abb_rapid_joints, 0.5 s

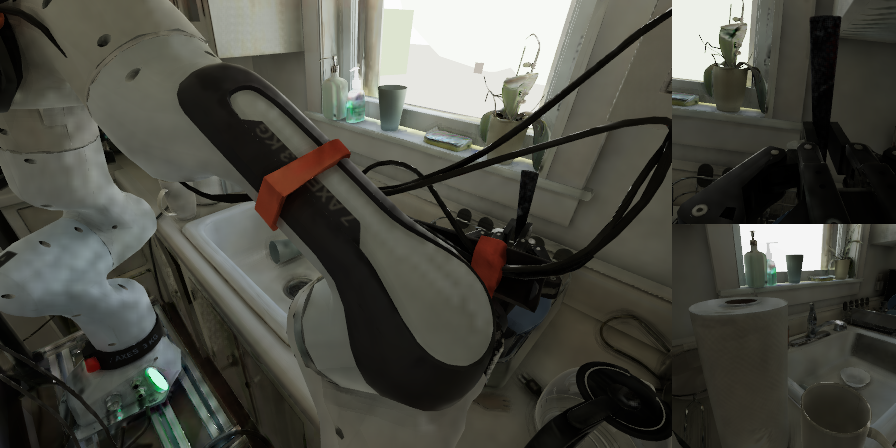R joints -61 12 -13 -121 106 90 42, 422 -498 336, 98 10 16, 9 -99 10, 12. Camera 4 -594 577, 58 61 -54, 73 -69 -1
MoveAbsJ [-60.5,12.1,-13.2,-120.9,106.4,89.6,42.1], vmax, fine, tool0;
g_MoveTo 11.6;

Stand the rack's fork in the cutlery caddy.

MoveAbsJ [-61.4,11.4,-13.3,-128.8,112.8,87.1,40.1], vmax, fine, tool0;
g_MoveTo 0.4;
